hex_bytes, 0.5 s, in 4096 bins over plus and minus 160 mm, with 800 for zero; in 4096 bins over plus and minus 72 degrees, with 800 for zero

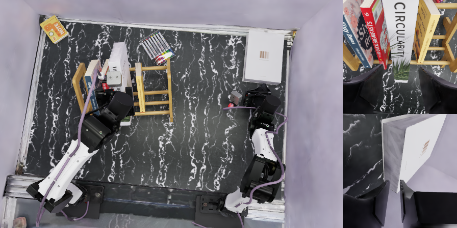R 379 1175 264, -1 58 81, -2 -81 58, 17. L -184 959 169, -4 74 67, 100 1 5, 61. Camera 1231, 0 99 13, 100 0 0

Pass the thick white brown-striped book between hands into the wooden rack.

7FA80A7FE7FB802805D3980080080080080080057F
